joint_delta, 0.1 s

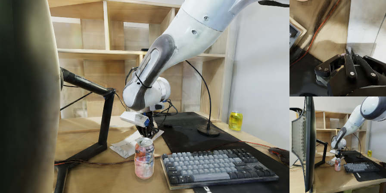R joints 30 54 -8 -82 -2 137 77, 676 268 21, 8 -11 -99, 78 63 -1, 9. Camera 129 380 339, 97 -17 -16, -17 -99 0

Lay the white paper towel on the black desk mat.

R498492502495501499498491
